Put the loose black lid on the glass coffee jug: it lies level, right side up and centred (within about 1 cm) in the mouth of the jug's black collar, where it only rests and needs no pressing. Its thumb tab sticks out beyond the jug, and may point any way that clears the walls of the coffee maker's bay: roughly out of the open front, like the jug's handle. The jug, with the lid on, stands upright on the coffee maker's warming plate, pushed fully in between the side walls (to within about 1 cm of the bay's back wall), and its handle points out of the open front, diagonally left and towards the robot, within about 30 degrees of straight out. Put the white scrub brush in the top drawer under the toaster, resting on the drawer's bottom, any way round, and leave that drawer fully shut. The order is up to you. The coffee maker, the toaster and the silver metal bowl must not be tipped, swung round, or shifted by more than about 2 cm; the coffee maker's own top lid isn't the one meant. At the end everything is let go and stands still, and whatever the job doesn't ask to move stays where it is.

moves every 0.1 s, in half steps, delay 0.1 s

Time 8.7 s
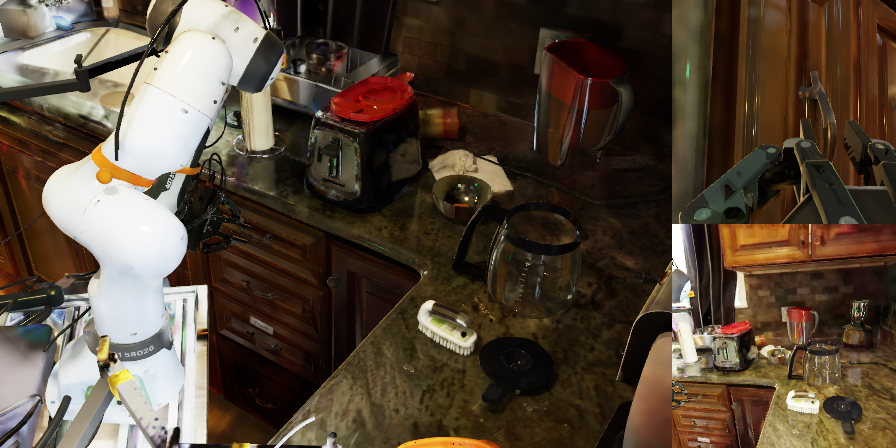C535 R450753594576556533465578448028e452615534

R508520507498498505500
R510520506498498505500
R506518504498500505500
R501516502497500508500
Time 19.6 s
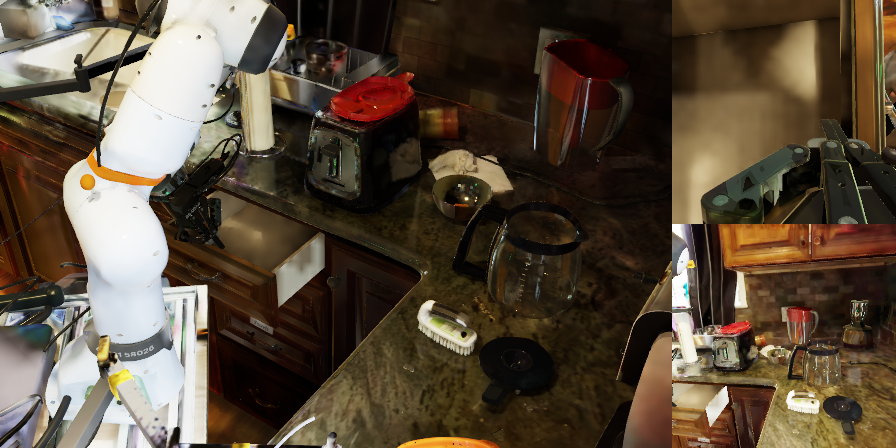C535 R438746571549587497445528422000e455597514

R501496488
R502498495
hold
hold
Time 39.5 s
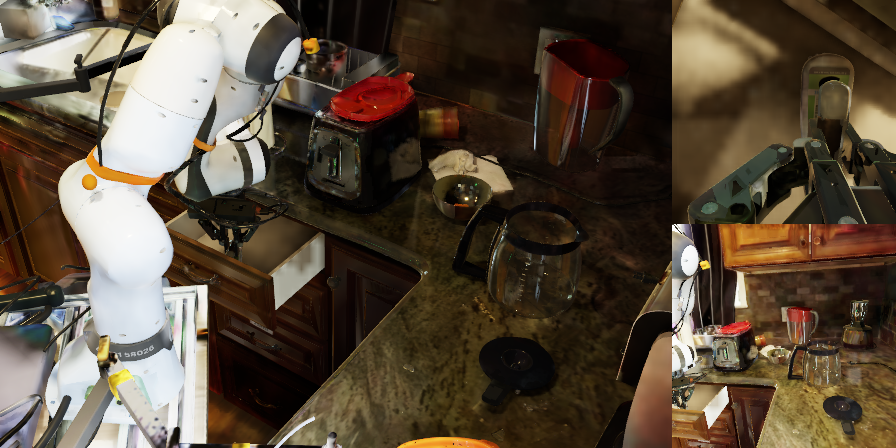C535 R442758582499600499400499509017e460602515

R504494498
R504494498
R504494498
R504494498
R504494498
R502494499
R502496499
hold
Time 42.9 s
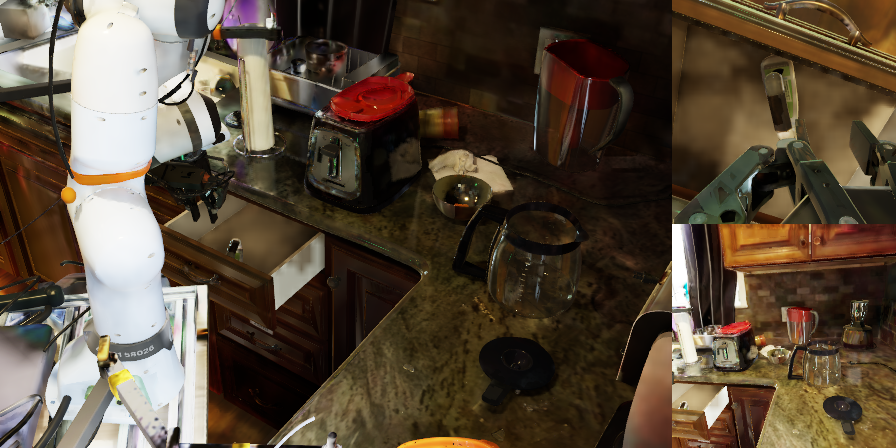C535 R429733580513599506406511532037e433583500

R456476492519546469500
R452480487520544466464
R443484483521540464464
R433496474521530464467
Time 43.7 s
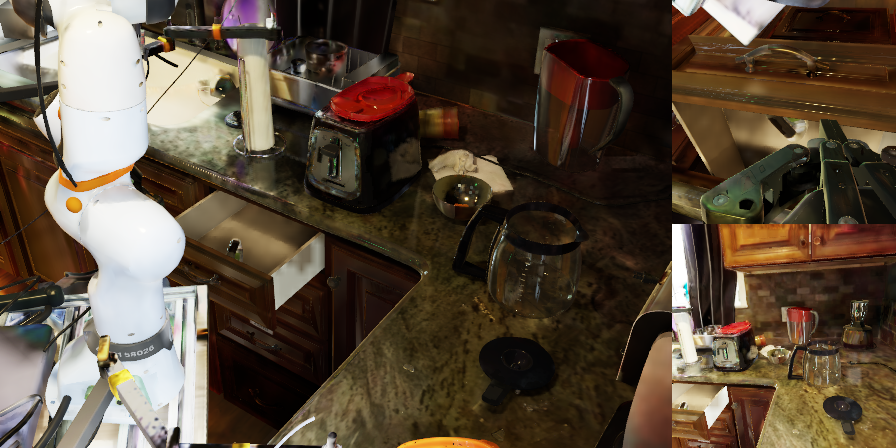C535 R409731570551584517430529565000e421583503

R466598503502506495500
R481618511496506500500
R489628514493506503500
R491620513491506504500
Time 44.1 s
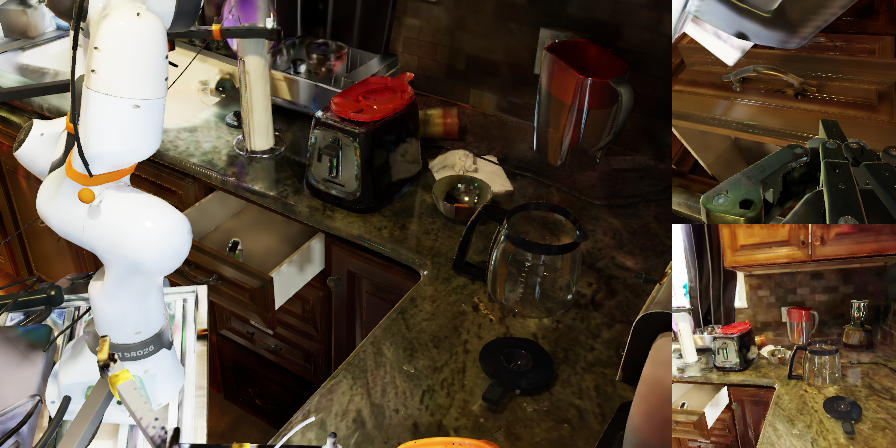C535 R407740569554582521431528567000e426589515

R503600525492506502500
R513578538494504501500
R528556560
R541540573498502496500
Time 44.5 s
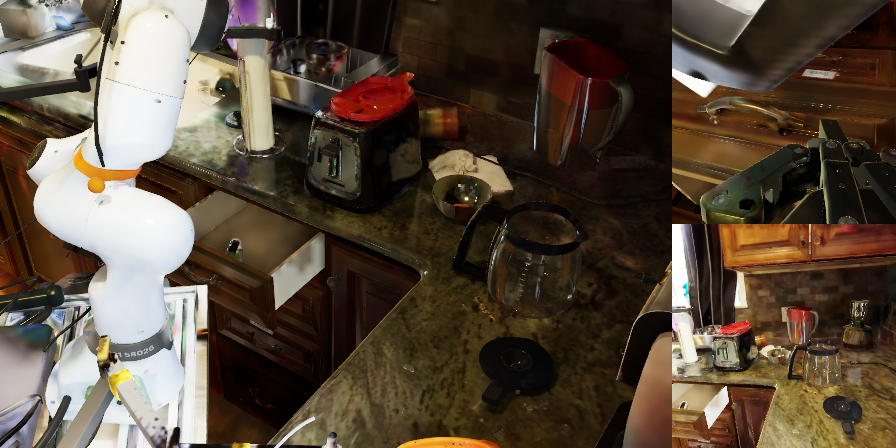C535 R409752572553583518432529568000e432599528

R550530583
R559524592498498492500
R557520588498498492500
R562520595498498492500
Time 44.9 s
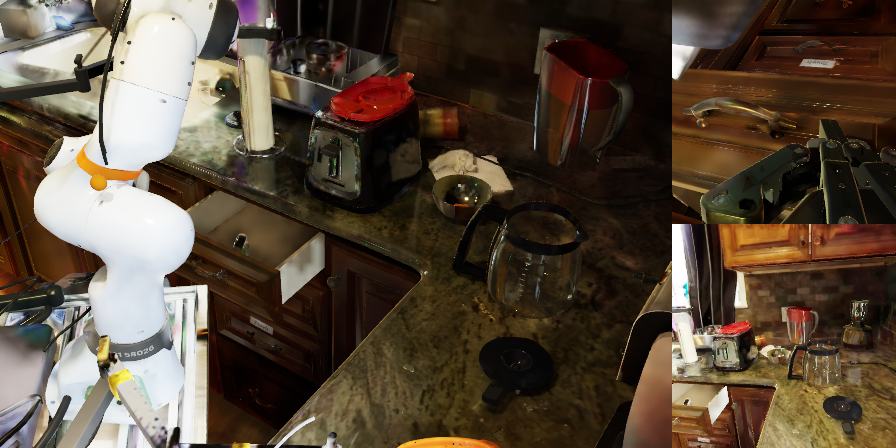C535 R415755581554582519434528570000e435603531

R565520596498498492500
R557522584497498493500
R559522587497496493500
R561524588497496493500
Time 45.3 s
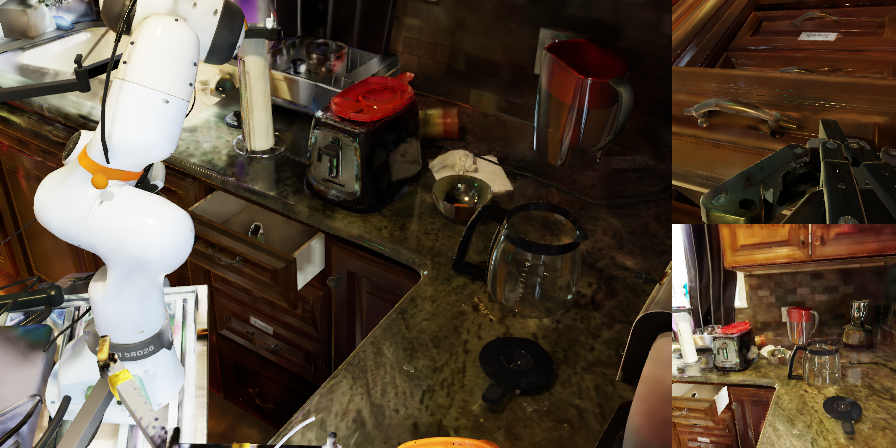C535 R421755591556580520435528571000e437605533

R558524581497496493500
R557524579497498493500
R551524571495498494500
R544524561495498494500
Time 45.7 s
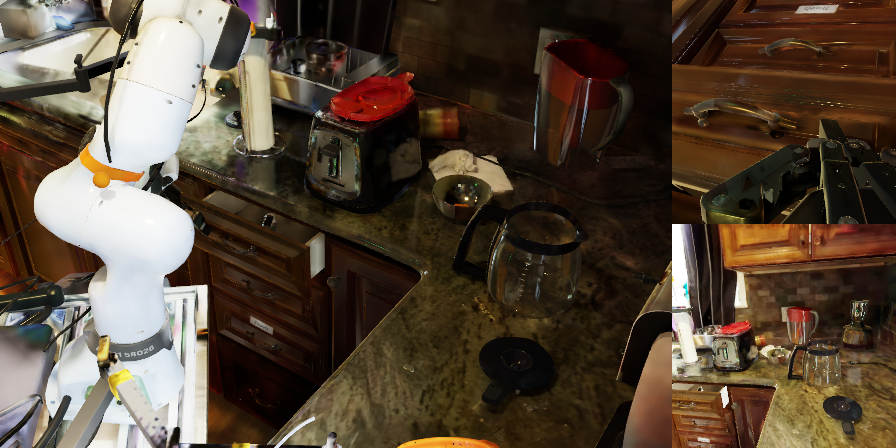C535 R429755601558579521436528572000e439608535

R538524553494496496500
R535524546494496496500
R532524540494496496500
R527522534494496496500
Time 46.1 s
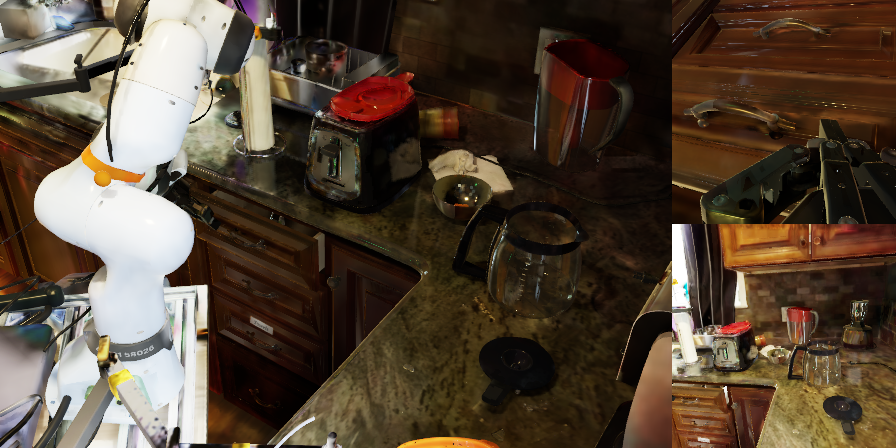C535 R432756606559578521437528572000e440610536

R526522532494496496500
R525522530494496496500
R526520532492496497500
R527520534492496497500
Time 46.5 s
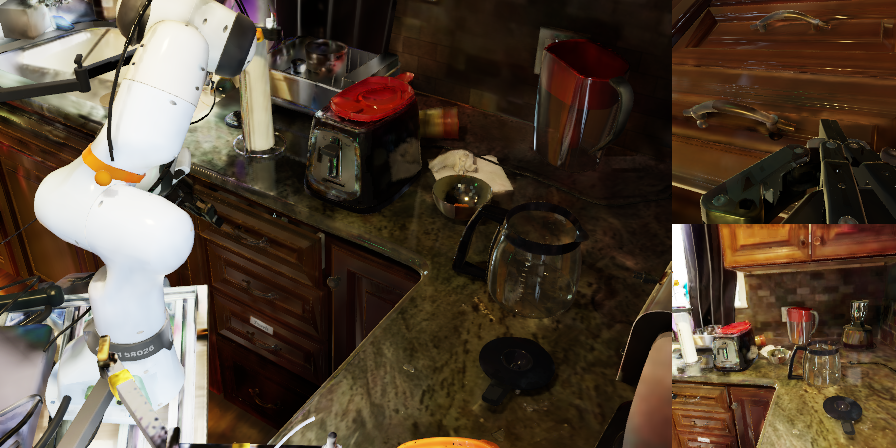C535 R433756608559578521437529572000e441611537

R527520534492496497500
R524520528495496498500
R520520524495496498500
R517520518495496498500
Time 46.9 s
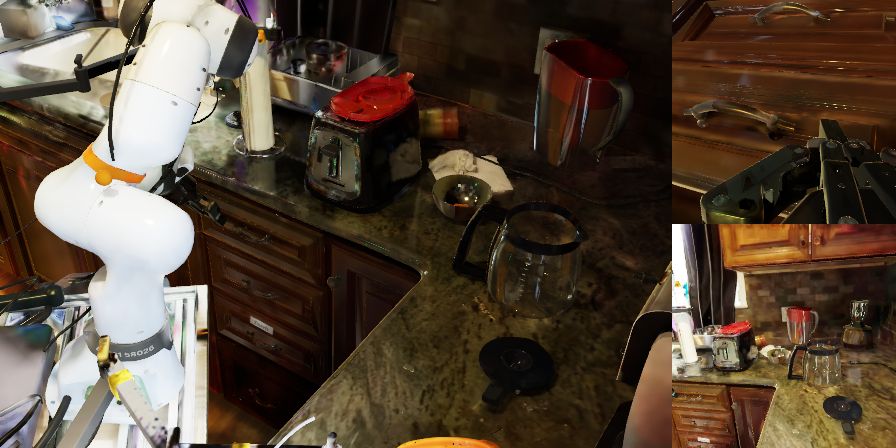C535 R435756610559578521437529572000e442612537

R517520517493496499500
R517520517493496499500
R517520517493496499500
R514520516495498498500
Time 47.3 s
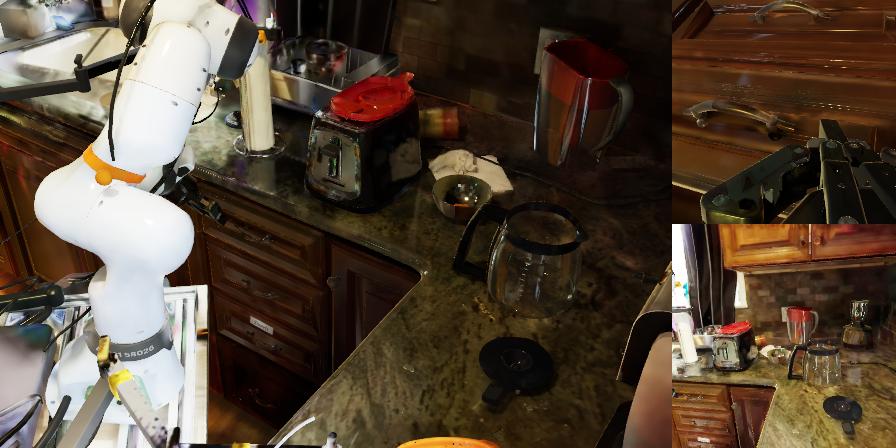C535 R435756610559578521436529571000e442612537

R512516512
R512514512
R511512510
R511510510
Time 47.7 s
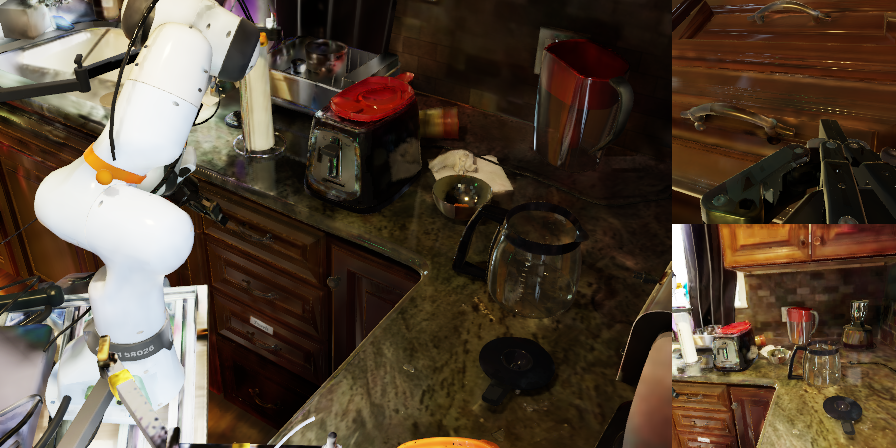C535 R435757611559578520436530571000e442613538

R510508511
R510506511
R510506511
R510506511
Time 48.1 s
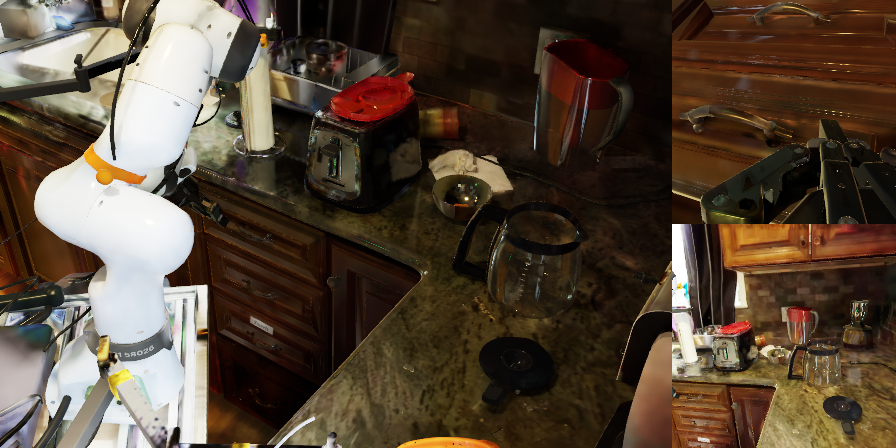C535 R435758611559578520436530570000e442614538

R510504511
R510504511
R510502511
R510502511
R496494486
R479488461
R467458429493498503500
R456430397488498508500
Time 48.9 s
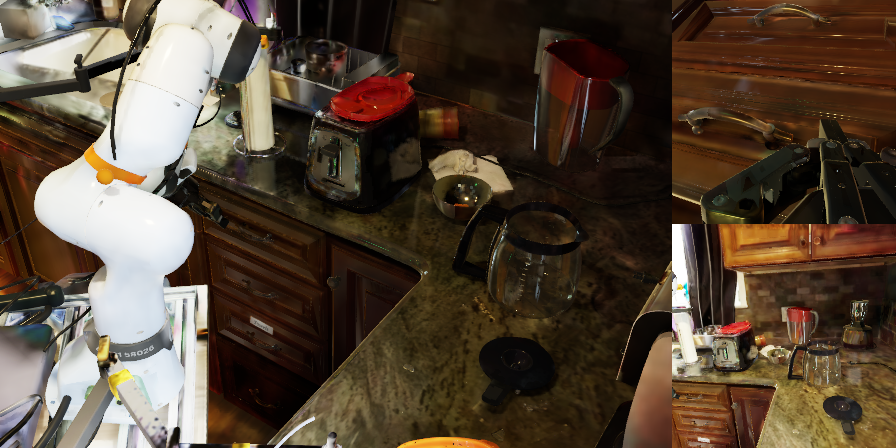C535 R435758610559578520435531570000e442613537

R470386384480498518500
R493354382473498526500
R527338388470496534540
R552336389469494537540
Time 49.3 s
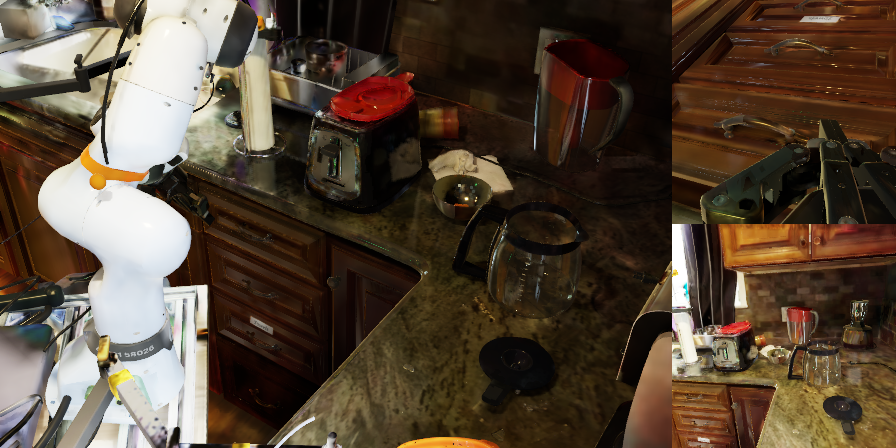C535 R429744598547588510431530566003e441600524

R563354391470494536540
R554394404479494525539
R550412408481494520529
R533438420485496516520
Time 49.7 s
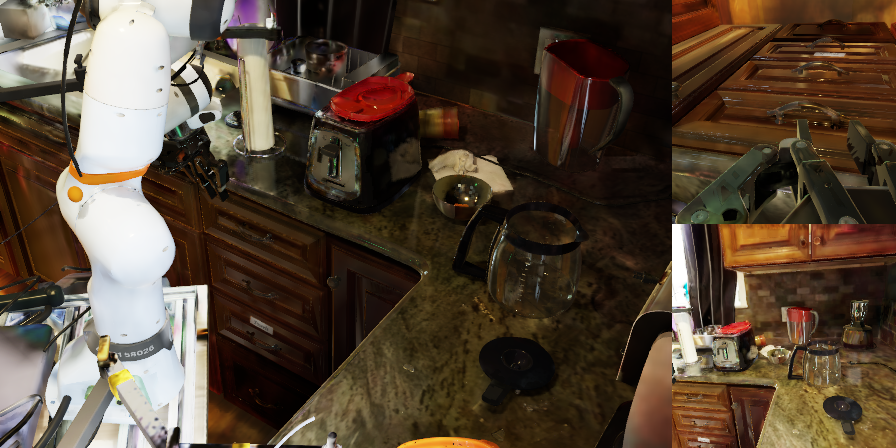C535 R438724590529596498424524560043e433585503

R544436415484496518510
R541452428490498511500
R561440418489498514500
R586440406492500515500
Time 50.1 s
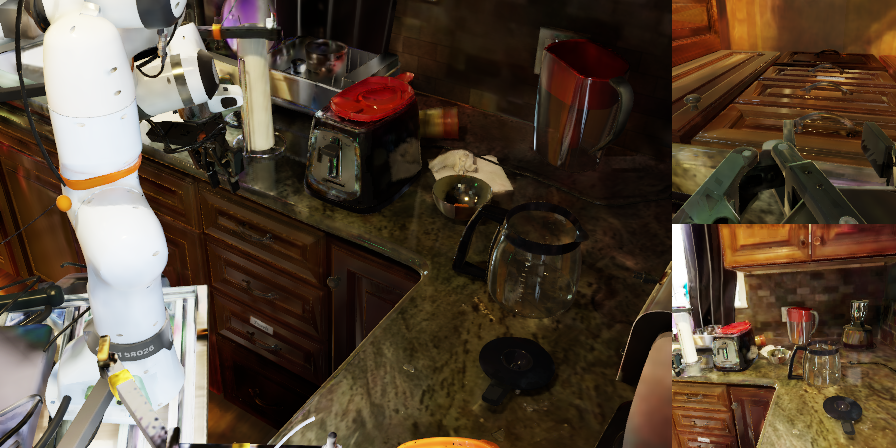C535 R444716583518598493420519557053e421580493

R608436392494500516500
R618438385498502514500
R615444382501502513500
R607450384502502514500
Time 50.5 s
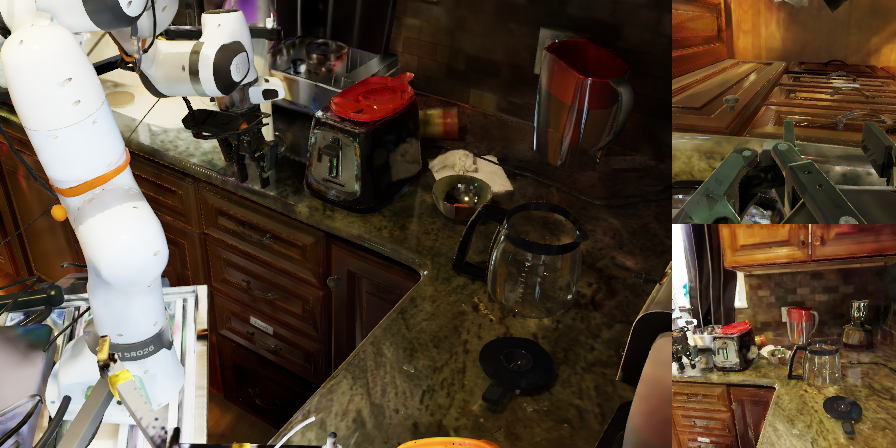C535 R464706571510599493418512556053e412579485

R599456387505502515500
R595460387505504515500
R594466385503504516500
R591474380502504514500
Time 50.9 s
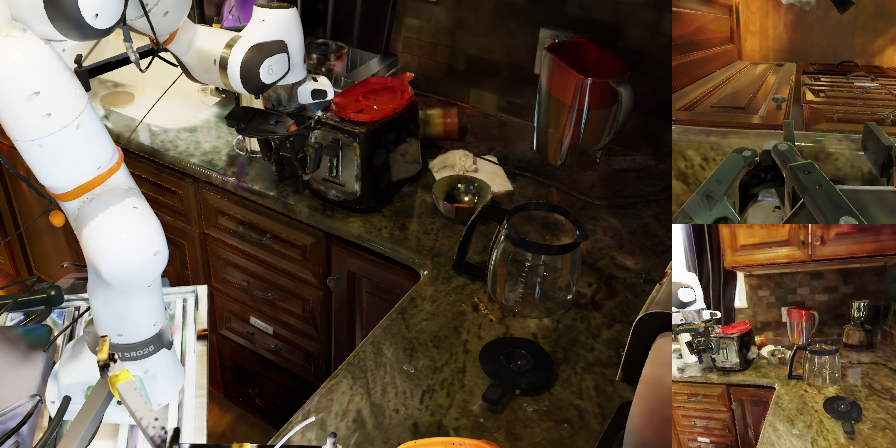C535 R483699557505600496417506556053e410578480

R589478379502504514500
R584484379501504513500
R582486378501504511500
R578492375498502510500
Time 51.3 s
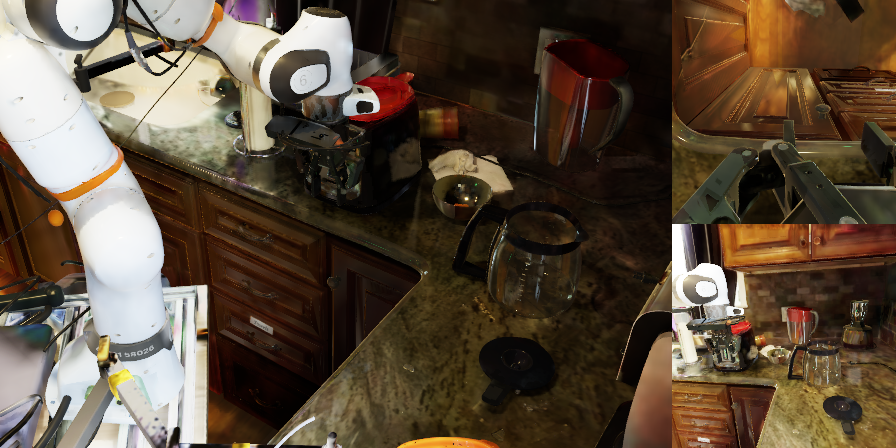C535 R498696542501600497418502557053e412578477

R578496370497502508500
R577502369494502507500
R580506370494502507500
R581508371494500507500
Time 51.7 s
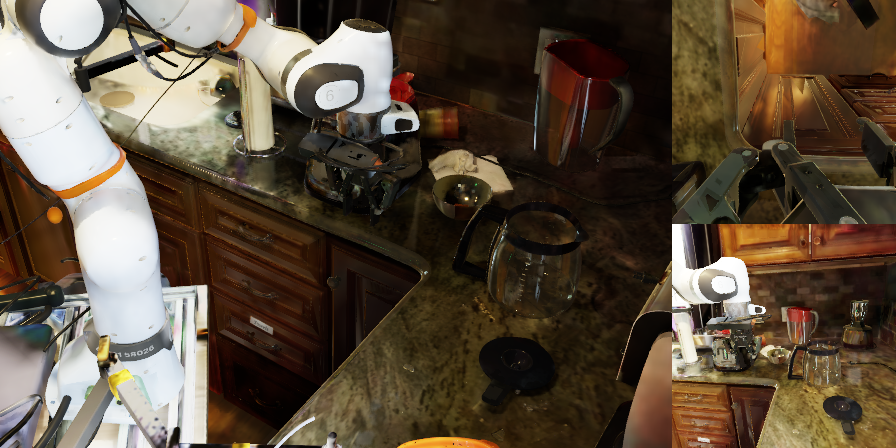C535 R512694522500600498418501557053e414578476

R584510372495500509500
R584510374495500509500
R587512375495502509500
R588512377495502509500
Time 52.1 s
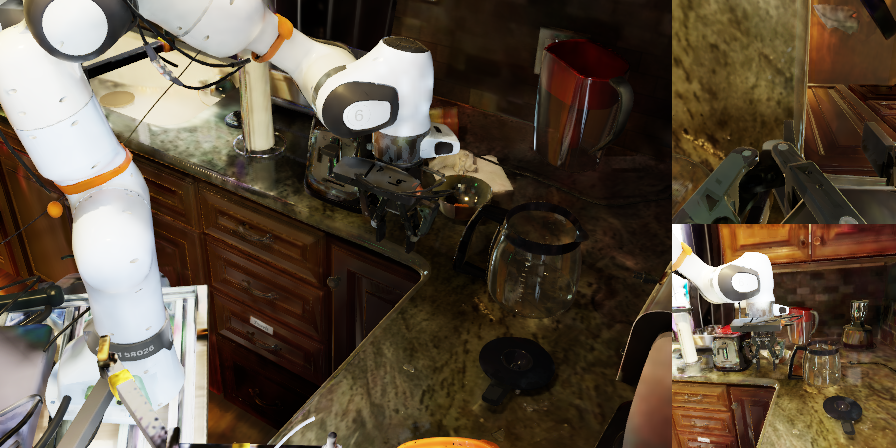C535 R527694500500600496418502557053e422578475

R588512377496502511500
R591512378496500511500
R591512378496500511500
R593512379495500509500
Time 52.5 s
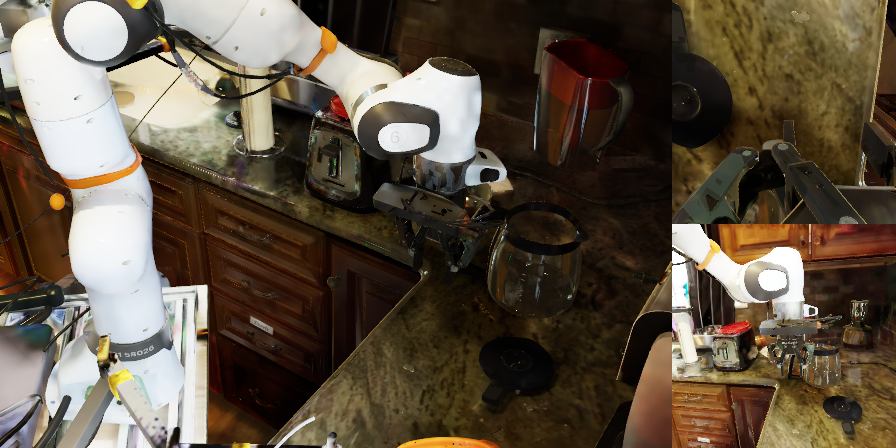C535 R541694481499600495418502557053e433579475

R593512379495502509500
R594518381498502510500
R592526381498502510500
R577548406500502509500
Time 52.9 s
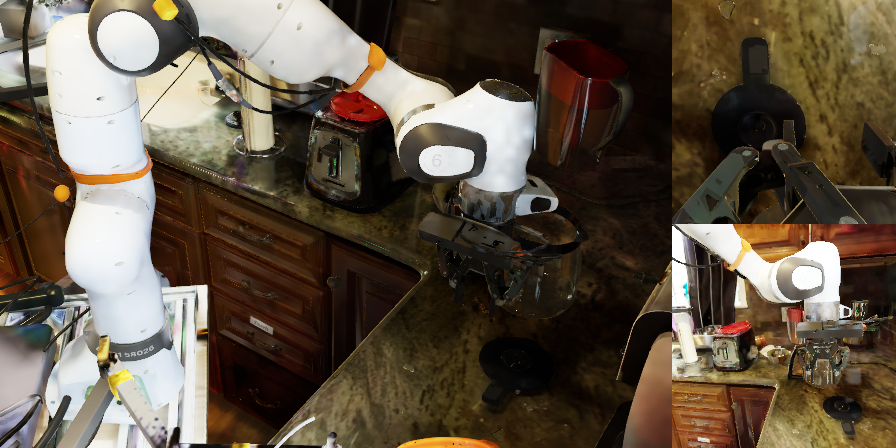C535 R553695464498600493418503557053e444582474

R561568432502502508500
R537560470503502507500
R522542496504502505500
R516520510505502502500
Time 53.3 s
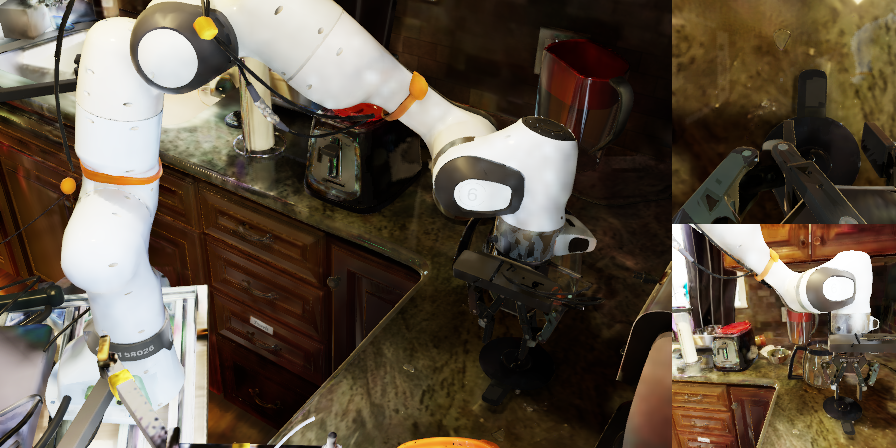C535 R562703451495599490418501557053e456587472

R510506513506502499500
R505502515506502499500
R502502514506504499500
R500504513
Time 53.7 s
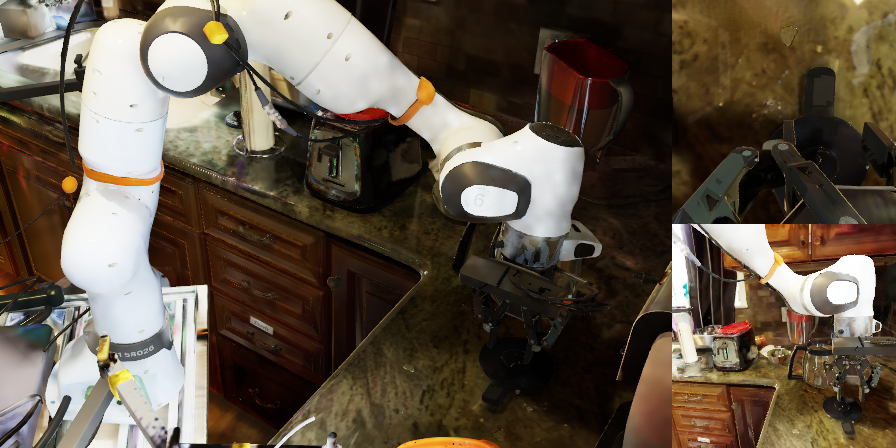C535 R563703451495599491418501557053e458588472

R500504509
R499504507
R500504504
hold
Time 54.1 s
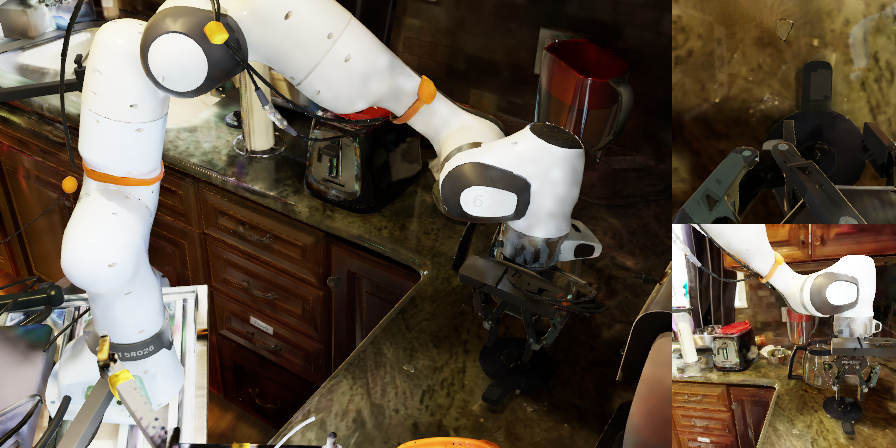C535 R563703453495600493418500558053e458588472

hold
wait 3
R490522487
R482544475500498500500
R476564467
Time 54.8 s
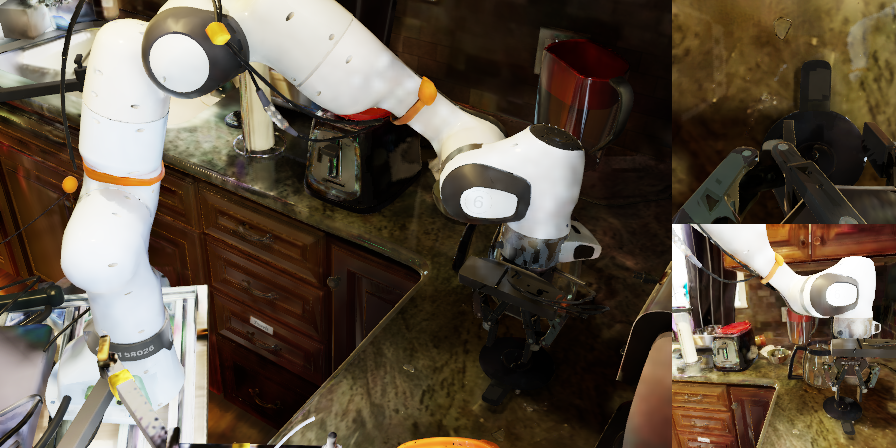C535 R563704452495600493418500558053e458588472

R472572464
R473568471
R478556482
R485544492
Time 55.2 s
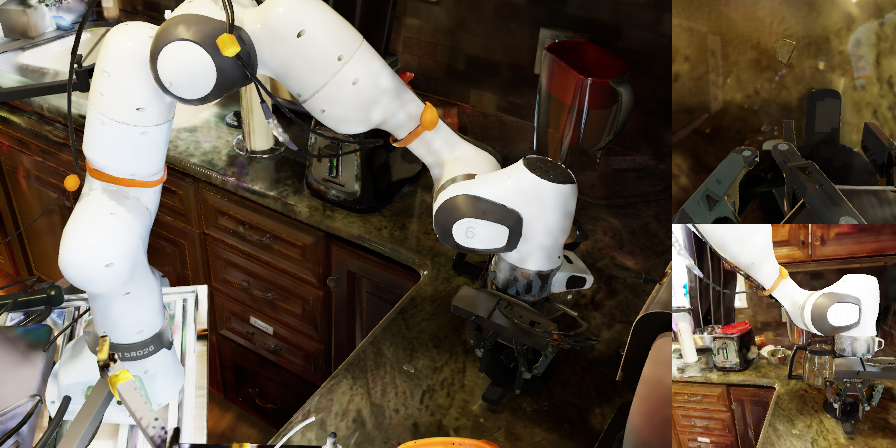C535 R560715447494600493418499558053e461590471

R488536497
R491528500
R491522500
R493520499
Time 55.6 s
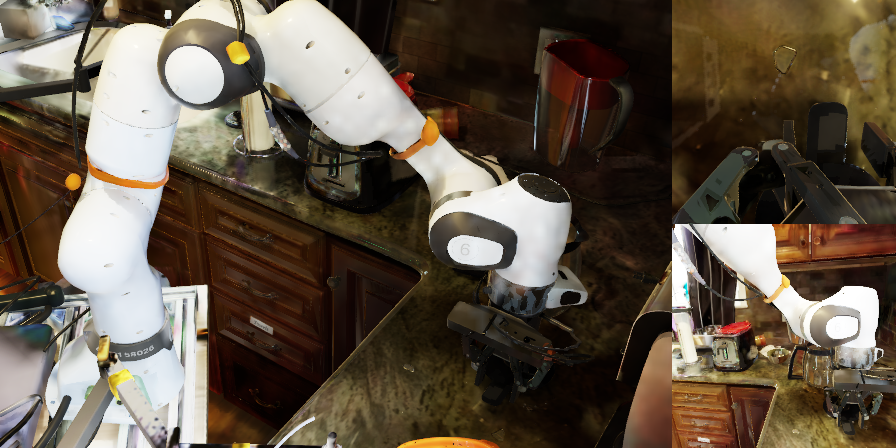C535 R559720447494600493418499558053e463591471

R493520499
R493522499
R491522500
R491516500
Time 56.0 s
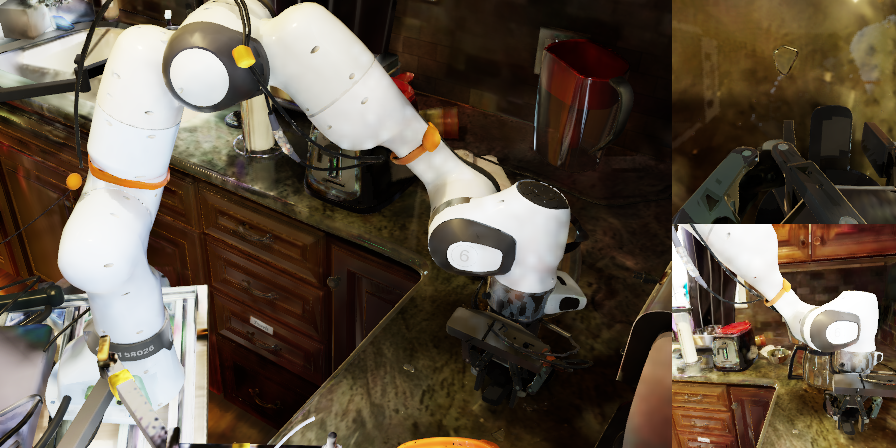C535 R559722447494600493418499558053e464592471

R492512502
R492506502
R492504502
R492502502
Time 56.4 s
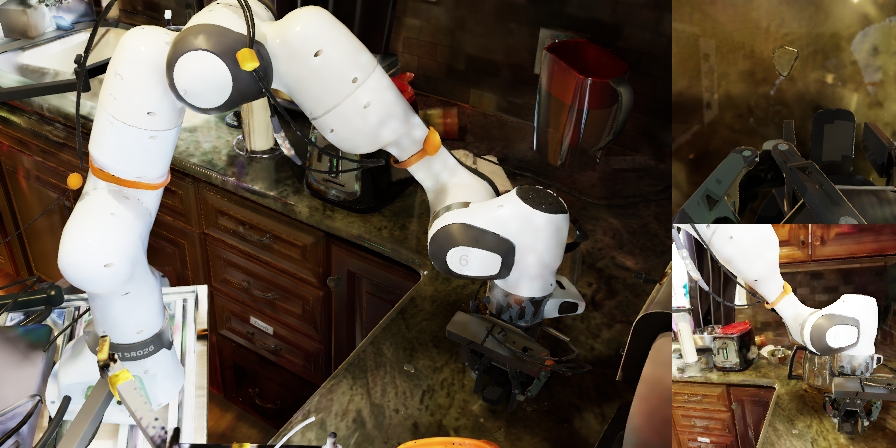C535 R559723447494600493418499558053e465593471

R492502502
R492502502502496499460
R492498502500498500460
R494496501500498500460
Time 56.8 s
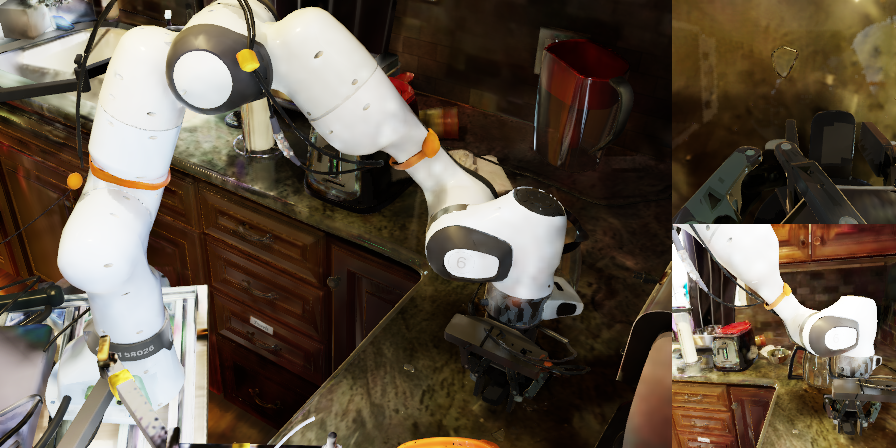C535 R559724447494600493418499557039e465593471

R496494502500500500462
R496494502500500500469
R498494501500500500469
R497494499500500500469
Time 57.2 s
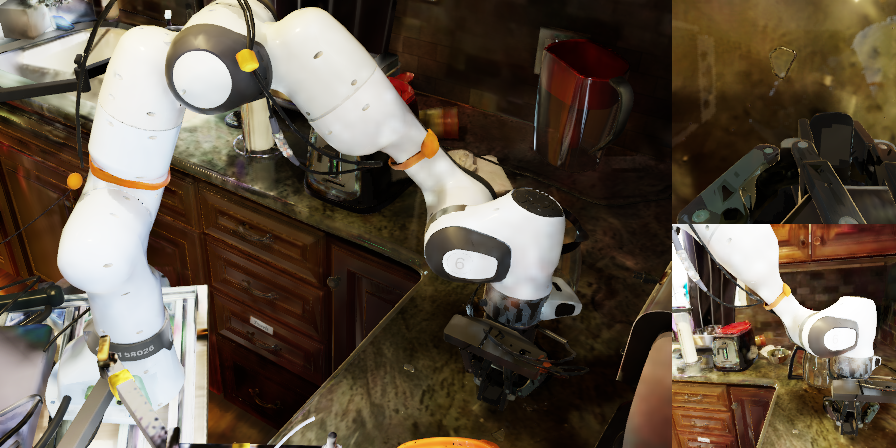C535 R558724447494600493417499556031e465592471

R497494499
hold
hold
hold
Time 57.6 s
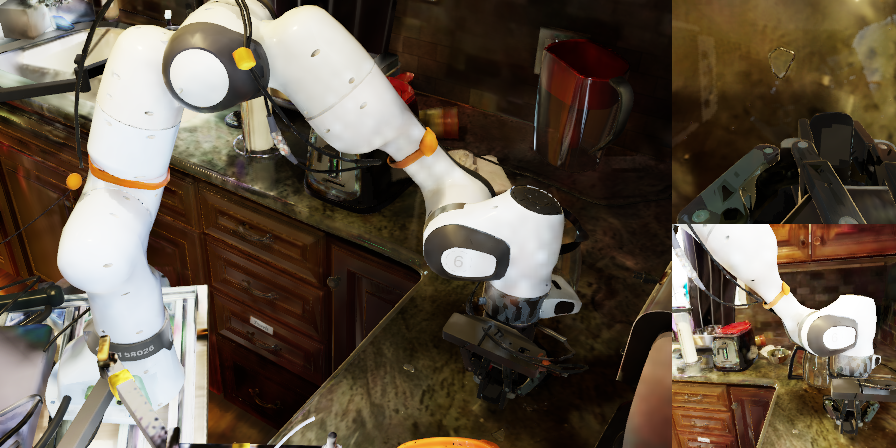C535 R558723447495600493418500557031e464592471

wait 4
R500474500
R500446500
R501410502
R500382504500502500490
R502356510500504500490
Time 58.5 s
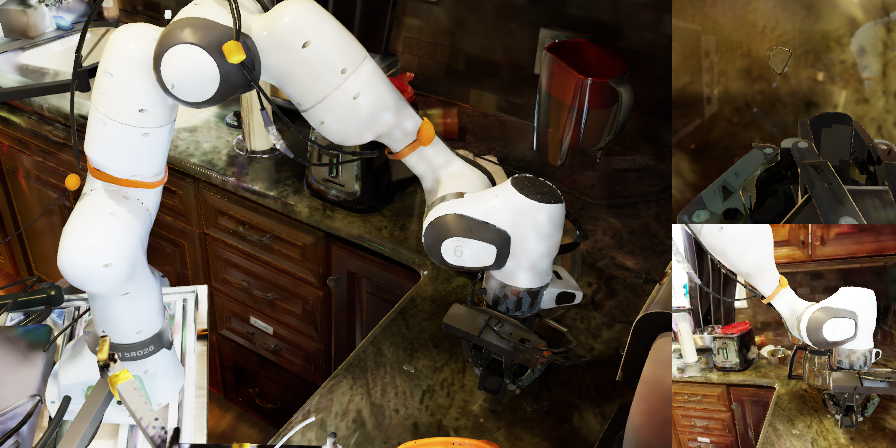C535 R558717447495600494418500557031e461590471

R502344514498508501490
R503338516498510501490
R505340520496514502490
R509356542496522502490
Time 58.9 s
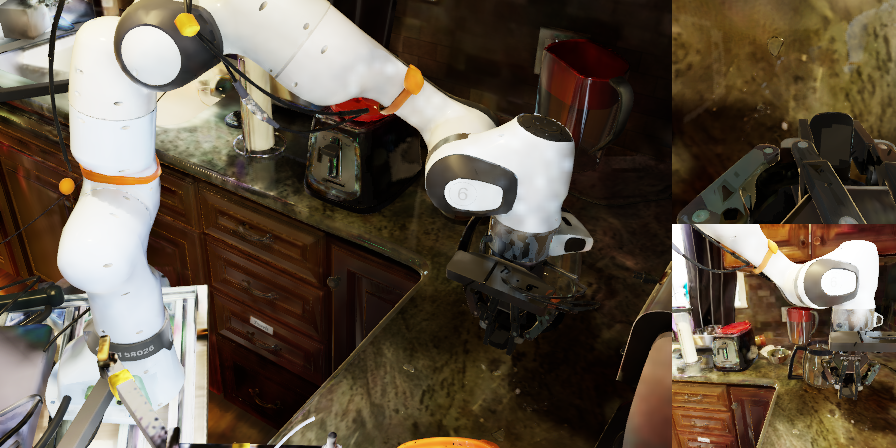C535 R558695450496600496418499558031e451585471

R514372567498528501490
R522416603498538501490
R525452629500544500490
R530486647500548500490
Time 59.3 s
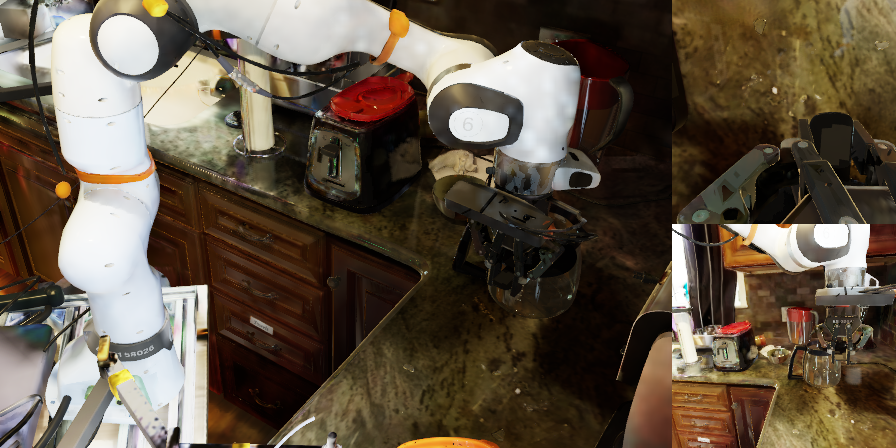C535 R560675463498600497427500569031e444582473

R530504654502550499490
R530510654504550498490
R537512653504550498490
R541512635503546496490
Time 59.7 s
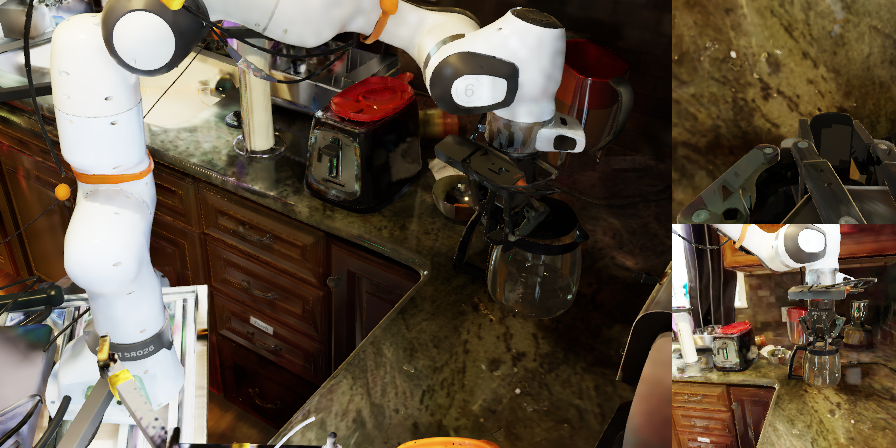C535 R560675486498600498444500583031e445582477

R545512618503542496490
R541512578503532496490
R537510542503522496490
R533508518502514499490
